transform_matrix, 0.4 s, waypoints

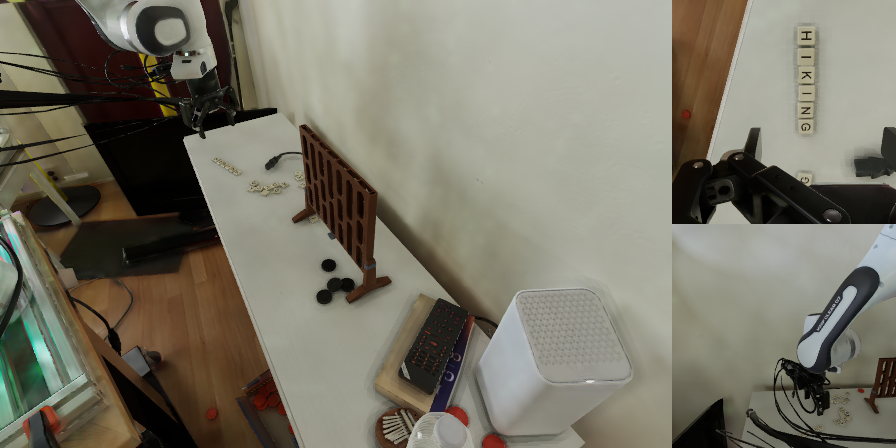R 554 247 121, 0 -1 -100, 100 1 0, 88. Camera 182 -580 568, 50 52 -69, 69 -72 -3
matrix: -0.010 1.000 -0.002 0.554 1.000 0.010 -0.008 0.247 -0.008 -0.002 -1.000 0.121; gripper: 0.088

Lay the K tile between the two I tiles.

done
